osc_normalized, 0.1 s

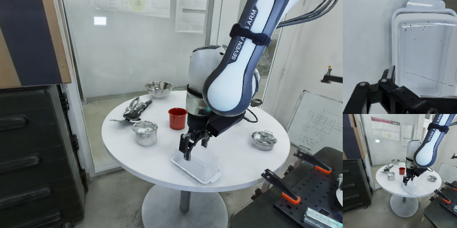R 391 204 60, 0 0 -100, -18 98 0, 79. Camera 34 548 449, 74 -50 -44, -55 -83 2

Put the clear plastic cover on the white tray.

[0.000, 0.000, 0.000, 0.000, 0.000, 0.000, -1.00]
